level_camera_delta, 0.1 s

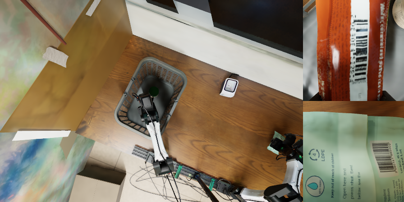R 819 1302 -97, 18 94 29, 87 -2 -49, 64. L -31 1203 120, -14 95 27, 93 3 37, 38. Camera 1390, 0 99 14, 100 0 0

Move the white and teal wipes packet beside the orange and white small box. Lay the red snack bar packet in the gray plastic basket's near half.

R514524494500499502490 L501557494493489494498
